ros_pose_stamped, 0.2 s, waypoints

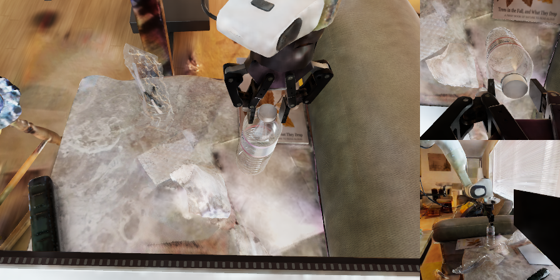R 565 249 191, 14 0 -99, -1 100 -1, 46. Camera 806 152 575, -46 2 -89, 4 100 0
pose: {position: {x: 0.5646, y: 0.2489, z: 0.1908}, orientation: {x: -0.008, y: 0.998, z: -0.002, w: 0.068}}
gripper: {position: 0.0457}

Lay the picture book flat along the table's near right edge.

pose: {position: {x: 0.5645, y: 0.2488, z: 0.1907}, orientation: {x: -0.009, y: 0.998, z: -0.002, w: 0.068}}
gripper: {position: 0.0546}
